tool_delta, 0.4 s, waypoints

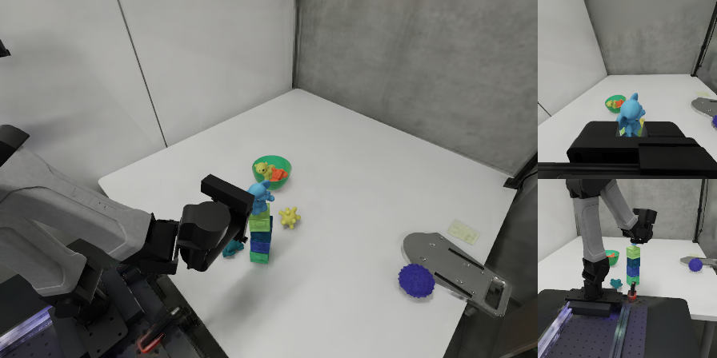R -49 468 388, 43 18 88, 88 13 -46, 6. Camera 731, 0 69 73, 100 0 0

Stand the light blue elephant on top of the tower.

R502492506503506501494
